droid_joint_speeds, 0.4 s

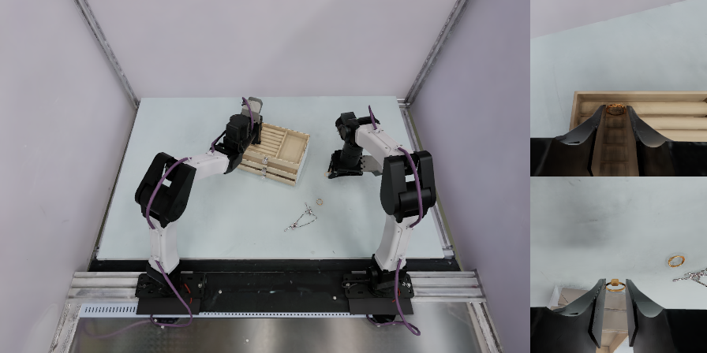R joints 11 111 84 -63 1 109, 358 -206 64, 0 -2 -100, -99 14 0, 20. L joints -29 114 70 27 -8 -3, 508 52 137, 90 -33 -28, -35 -94 1, 20. Camera -181 14 952, 51 1 -86, 0 -100 -1

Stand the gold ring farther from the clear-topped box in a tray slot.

[0.00, 0.00, 0.00, 0.00, 0.00, 0.00, 0.88, 0.00, -0.01, -0.04, 0.14, 0.01, 0.01, 0.63]
